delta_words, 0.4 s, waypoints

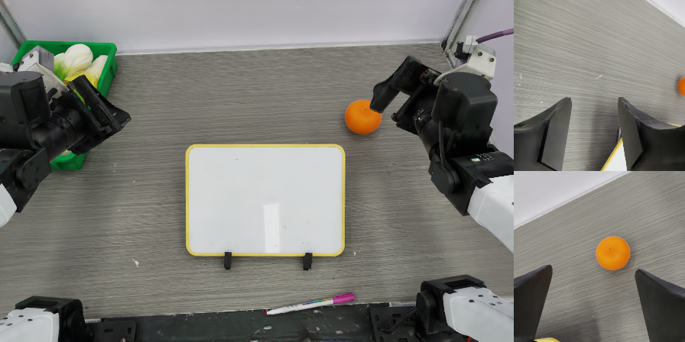R 257 507 483, 5 26 97, 91 39 -15, 89. L -261 516 438, 12 47 87, 85 -50 15, 48. Camera 723, -1 84 54, 100 1 0

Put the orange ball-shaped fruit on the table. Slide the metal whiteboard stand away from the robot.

R left 7 down 41 away 51 tipnear 25 ccw 10 tipright 8 L right 94 down 46 near 113 tipnear 1 cw 5 tipleft 19 close 8
